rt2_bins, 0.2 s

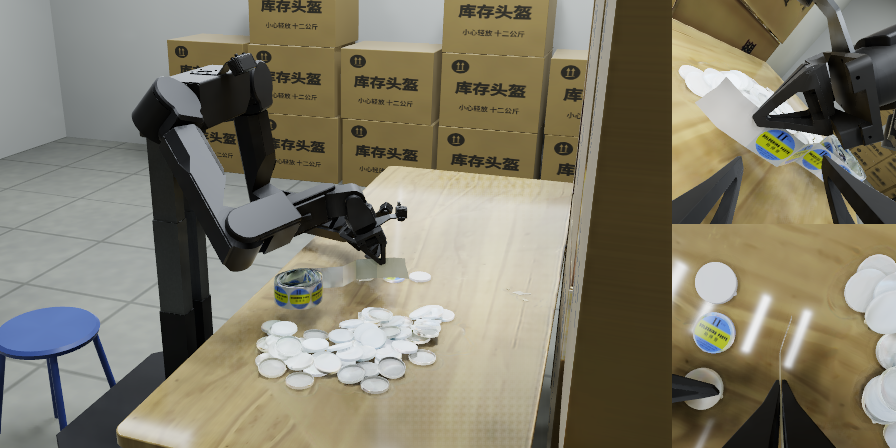R 475 -63 92, 37 18 -91, 43 -90 -1, 1. L 425 -16 97, 45 -89 -3, -65 -35 68, 62. Camera 941 -1668 792, -32 88 -34, 94 34 0

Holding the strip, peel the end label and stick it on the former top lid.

0 128 128 131 128 128 128 255 131 114 125 124 130 123 102
